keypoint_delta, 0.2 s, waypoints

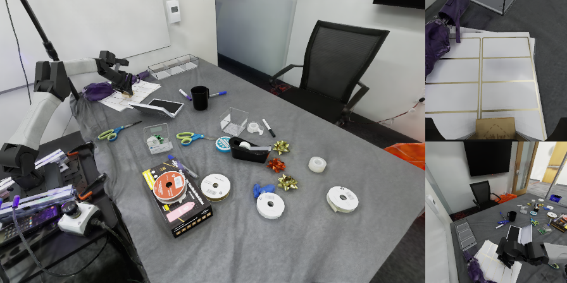R -510 567 1053, 26 76 59, 92 -1 -40, 50. Camera 608, -4 67 74, 100 5 0

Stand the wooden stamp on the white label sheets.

R495513504506495503497497506
